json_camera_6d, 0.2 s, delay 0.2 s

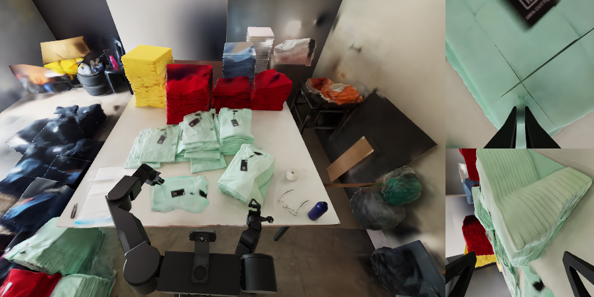R 178 348 1062, 6 -44 89, -3 90 44, 99. L -445 248 1257, 28 61 74, -43 77 -47, 9. Camera 1176, 1 -66 -75
{"right": {"position": [0.178, 0.348, 1.062], "rotation": [0.998, 0.054, -0.042, -0.030, 0.895, 0.445], "gripper": 0.099}, "left": {"position": [-0.445, 0.248, 1.257], "rotation": [0.857, 0.189, -0.479, -0.432, 0.770, -0.469], "gripper": 0.009}}

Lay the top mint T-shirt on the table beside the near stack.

{"right": {"position": [0.178, 0.348, 1.062], "rotation": [0.998, 0.054, -0.042, -0.030, 0.895, 0.445], "gripper": 0.099}, "left": {"position": [-0.452, 0.266, 1.273], "rotation": [0.862, 0.184, -0.473, -0.438, 0.740, -0.511], "gripper": 0.000}}
